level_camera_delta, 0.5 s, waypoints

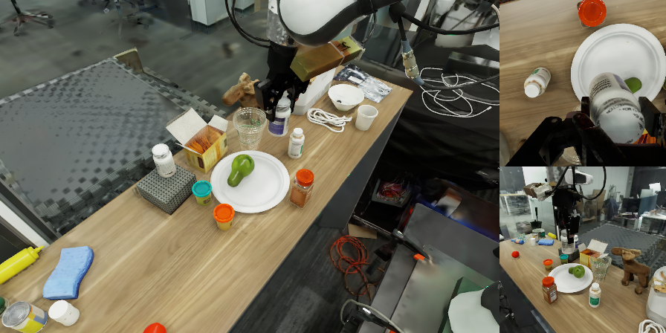R 68 399 511, -2 100 0, -79 -2 -61, 47. Camera 644, 0 75 66, 100 0 0

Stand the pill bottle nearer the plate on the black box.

R284461448500504497460
